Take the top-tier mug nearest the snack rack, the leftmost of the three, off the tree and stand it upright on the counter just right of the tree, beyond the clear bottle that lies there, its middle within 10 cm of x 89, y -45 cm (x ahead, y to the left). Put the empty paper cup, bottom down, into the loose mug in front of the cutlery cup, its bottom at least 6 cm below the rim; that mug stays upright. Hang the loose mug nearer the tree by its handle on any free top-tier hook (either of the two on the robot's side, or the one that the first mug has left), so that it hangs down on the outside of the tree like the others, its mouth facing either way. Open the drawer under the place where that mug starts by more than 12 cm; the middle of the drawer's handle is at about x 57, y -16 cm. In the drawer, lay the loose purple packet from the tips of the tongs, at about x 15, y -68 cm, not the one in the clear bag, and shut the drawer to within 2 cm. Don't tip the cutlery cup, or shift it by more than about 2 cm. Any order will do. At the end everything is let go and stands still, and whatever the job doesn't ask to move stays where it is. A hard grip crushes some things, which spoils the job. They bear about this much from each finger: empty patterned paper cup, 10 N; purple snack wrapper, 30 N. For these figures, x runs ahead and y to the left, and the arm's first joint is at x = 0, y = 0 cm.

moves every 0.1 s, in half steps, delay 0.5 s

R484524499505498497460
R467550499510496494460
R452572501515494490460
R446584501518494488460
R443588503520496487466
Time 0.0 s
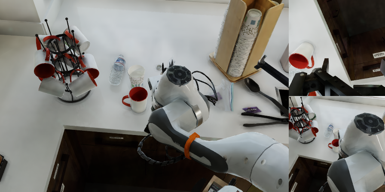C553 R509740403482596519455510411087e585665291

R443586504520496489476
R459560505515498492486
R461558506515498492500
R460560509517498492500
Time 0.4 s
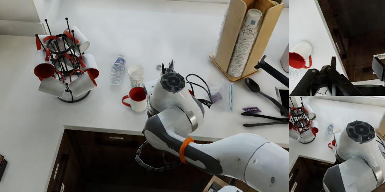C553 R503748402484596523458515410055e582663293

R454570508519498491500
R450582507520496489500
R448586506520496489500
R446588507519496491500
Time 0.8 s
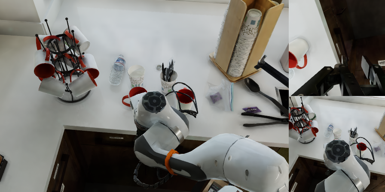C553 R496759402489595529462523410031e575660297

R460562507514498496500
R459562507512498495500
R454562510514496496500
R444568513516496494500
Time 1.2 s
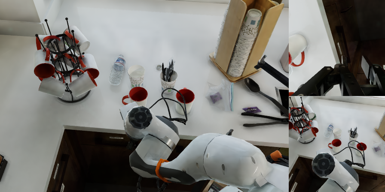C553 R489769402493592538466533412031e565657302

R437578511516496494500
R430582511514496494500
R426584512514496494500
R431586518515496492500
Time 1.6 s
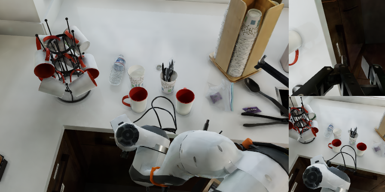C553 R484780401497590544470541414031e554656310

R433586525517496492500
R435584525517496492500
R441586533519496493500
R443588538521496491500
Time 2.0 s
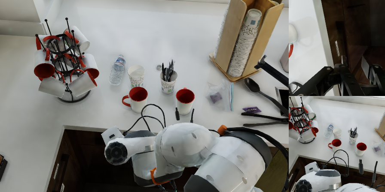C553 R476791400499586551476550417031e543657320

R452582538519496491500
R462580547519496493500
R471578558521496493500
R478574562521496493500
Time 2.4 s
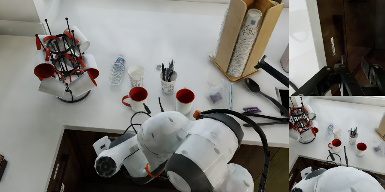C553 R470804402502582558481557420031e533662335

R483556551516496494500
R485548546514496496500
R486538542513496498500
R489530540513498498500
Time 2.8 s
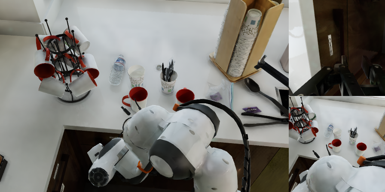C553 R466816407505576564487564425031e524669346

R490526537513498499500
R489522532513498499500
R488516528511498499500
R488514526511498499500
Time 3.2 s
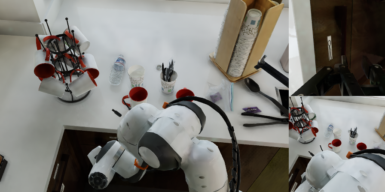C553 R465824413506573568491568428031e519676354

R489512524510498501500
R491510524510498501500
R493510523510498501500
R493506519510498501500
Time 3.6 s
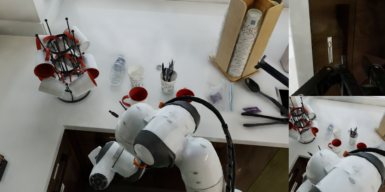C553 R466829416507571570493571429031e516680357

R491502516508498500500
R490498512508498502500
R490494512508500502500
R493494510508500502500
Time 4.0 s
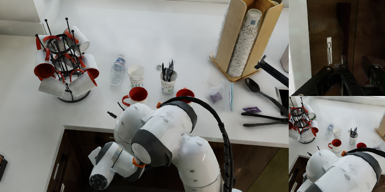C553 R465831418508570571494572431031e514683358

R493494510508500502500
R493496509
R495498505
hold
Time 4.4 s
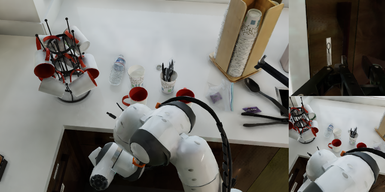C553 R465832419507569572495572431031e514684359

hold
hold
hold
hold
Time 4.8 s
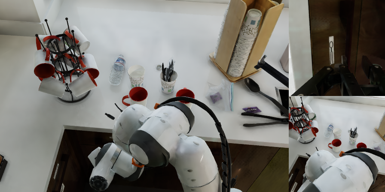C553 R464831420507567574494574433031e513684359

hold
R504514516
R505530533
R506542545
R505550549
R502550544
R500546537
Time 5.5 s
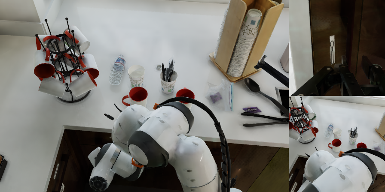C553 R464831421507566574494575434031e512685359

R500538529493500502500
R500532523493500502500
R498524516493500502500
R497520512493500502500
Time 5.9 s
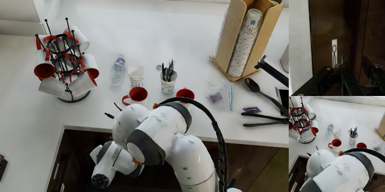C553 R466836428507565576495576435031e511689362

R498516506493498504500
R499512504493498502500
R500510500493500502500
R500510500491500504500
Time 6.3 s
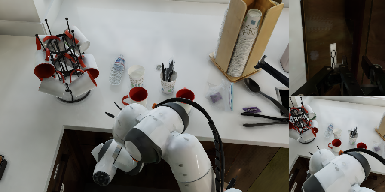C553 R466840432508564576495577436031e510693365

R501508498491500504468
R501508498491500504468
R501508498491500502471
R500508500493500502481
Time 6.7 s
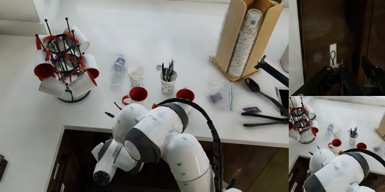C553 R466841433508564576495577436031e510695366

R501504502495500503485
R501504502495500503485
R498504477495500503485
R496504449
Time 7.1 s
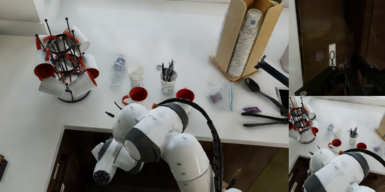C553 R466842433507565576495576435014e510695366

R494504419
R491504391
R490502374
R488504359494498500490
R487504355492500500490
R487504355492500500490
R487504355492500500490
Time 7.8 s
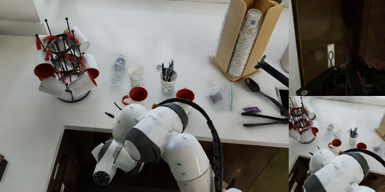C553 R465842430507565576494576436014e509694365

R489504357492500500490
R489504364492500500490
R490504389492500500490
R492504402492500500490
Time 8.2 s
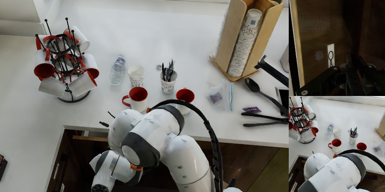C553 R464842416507564576494576436014e506692361

R494504413492500500490
R493504421492500500490
R495504424492500500490
R494504427492500500490
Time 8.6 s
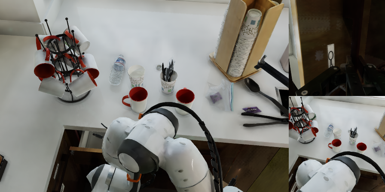C553 R463842401507564576494576436014e503691356

R494504432492500500490
R495504436492500500490
R495504438492500500490
R495504438492500500490
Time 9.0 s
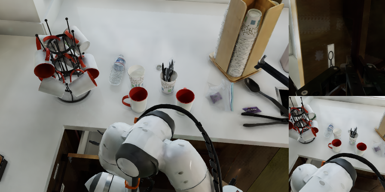C553 R462842395507565576494576436014e502690354

R495504438494500500490
R495504445494500500490
R496504449494500500490
R496504455492500500490
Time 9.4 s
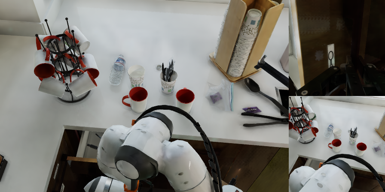C553 R462842391507565576494576436014e501690352

R497504460492500500490
R496504462492500500490
R496504462492500500490
R496504462492500500490
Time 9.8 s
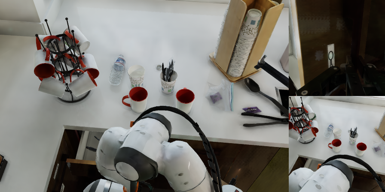C553 R461842388506565576494576436014e500690352

R496504462492500500490
R496504462492500500517
R496504462492500500517
R498504462492500500517
R502502471494502498510
R507474462
R507450448
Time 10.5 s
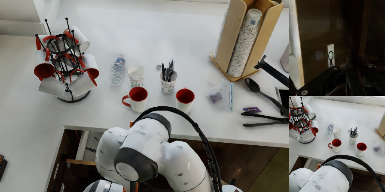C553 R461842388506565576494576436014e500690351

R515422446497500497521
R525396457497498495521
R552372486494498490518
R574358509491498487509
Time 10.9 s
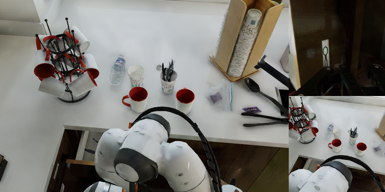C553 R460843384506566575493575434031e500689350

R596348529486498484500
R582382532489498488500
R590382536489498488500
R602390537487498486500
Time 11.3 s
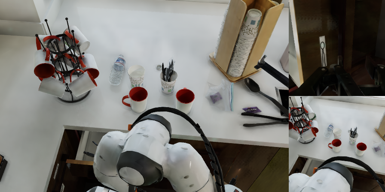C553 R460834375507569572493573432052e505681345

R614388545484498483500
R614400553485498485500
R609412554487498488500
R604428550488498490500
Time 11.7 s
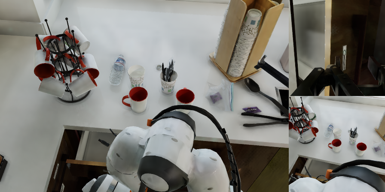C553 R469818379511573568496569427052e519668336

R600446549488498490500
R598458551488498490500
R597466553488498490500
R575474538490498493500
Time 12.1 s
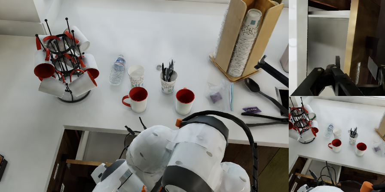C553 R482805386516577562500563422052e533659326

R574478540490498493500
R575478542490498493500
R586478549488498490500
R571480541490498493500
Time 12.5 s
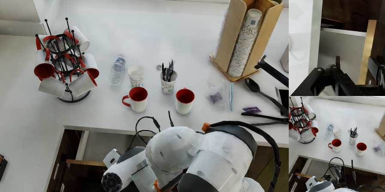C553 R495800394520579558503559419052e542657320

R573480542490498493500
R575480544490498493500
R583478551488498492500
R569480542489498495500
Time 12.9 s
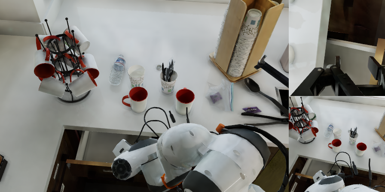C553 R505797401523581554505555416052e546656319

R569478549489498495500
R570478553490498493500
R577478559490498493500
R565480550491498495500
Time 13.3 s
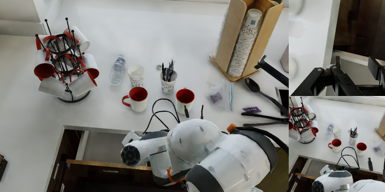C553 R515796407526582550506550414052e549656319

R566482552489498495500
R570484553488498492500
R578484562488498492500
R566490552490498493500
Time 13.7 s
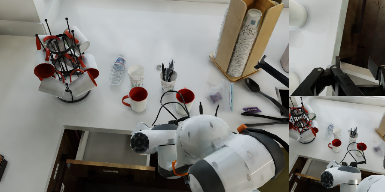C553 R525794414529584546508546412052e551656319

R570492555490498493500
R572494556488498492500
R582492563486498492500
R570492555488498492500
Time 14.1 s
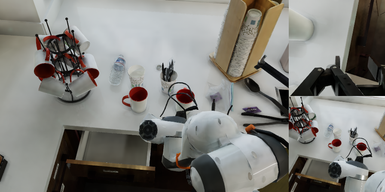C553 R534791421532585543509542410052e553656320

R573492556488500492500
R575494557488500492500
R586492562486500490500
R575494550488498490500
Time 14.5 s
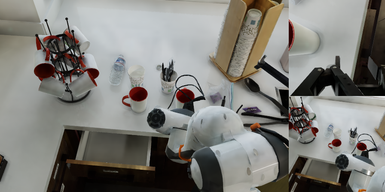C553 R543789428534585539510538408052e553656323

R579496550486500490500
R584498549484500489500
R595496554485500487500
R579498545486500490500
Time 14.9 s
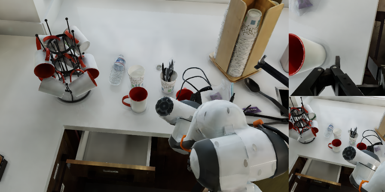C553 R553788435536586535510534407052e553657327

R584502542486500490500
R588504542484500489500
R600504545485500487500
R583504536486500490500
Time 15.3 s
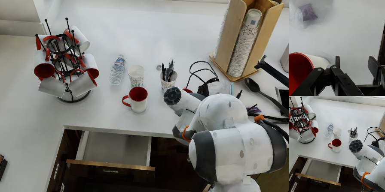C553 R562787442539587531511529405052e553658332

R588508535486500490500
R592510534484500489500
R602512537484500489500
R585510530486500490500
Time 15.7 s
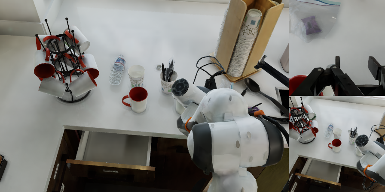C553 R573787447542587527512525404052e554660338

R587514529486500490500
R592518526484500489500
R604520528484502489500
R589516523486502492500
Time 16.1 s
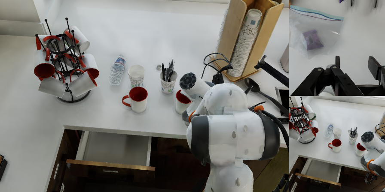C553 R583788452545586524513520403052e554662344

R591518524486502492500
R595520525484500491500
R601520525484500489500
R590518521486500492500
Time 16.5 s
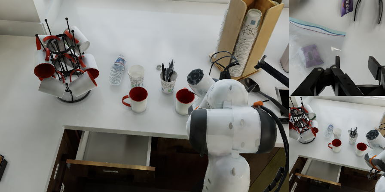C553 R594790456548585520513515402052e555665350

R584518520488500492500
R574516517487500494500
R567512515487500494500
R561510511489500495500
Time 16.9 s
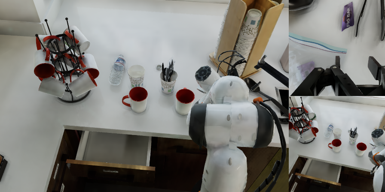C553 R605793459551584516513510401052e556668356

R554508509489502495500
R548506505491502495500
R545506504491502495500
R543504502490500497500
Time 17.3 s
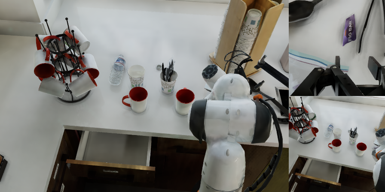C553 R614795461554583513514506401052e557672361

R541504501490500497500
R542504499490500497500
R538502498492502498500
R532502499492502498500
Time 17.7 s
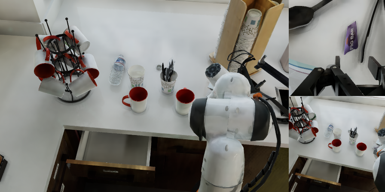C553 R619797463555583511513504401052e558674364

R526500497492502498500
R524500496492500498500
R523500494494500500500
R521498493494500500500
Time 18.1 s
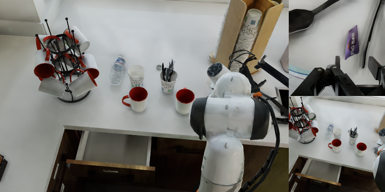C553 R622797464556582510514503401052e559676365

R518498495
R513498498
R506500500
hold
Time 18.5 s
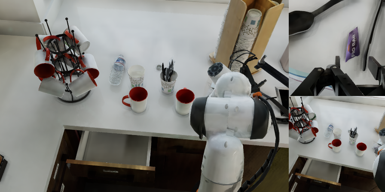C553 R623798464556582509514502401052e559676366

hold
hold
hold
hold
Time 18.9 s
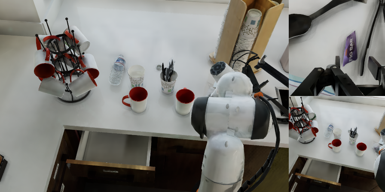C553 R625797463556582508513500401052e560677366

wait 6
R515510500500500500491
R530518502500500500491
R544528506500500500493
R551536512
R545542517
R536546521504494501500
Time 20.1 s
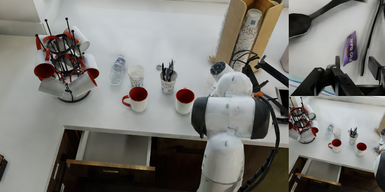C553 R625798464556582507513500401051e560677367

R523536521504494501500
R513532520504494501500
R509528519504494501500
R505522518504494501500
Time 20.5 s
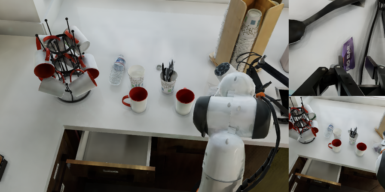C553 R632801462557582505511498401043e562679369

R504520516504496501500
R502520513504496501500
R501518513506496502500
R501516513506496502500
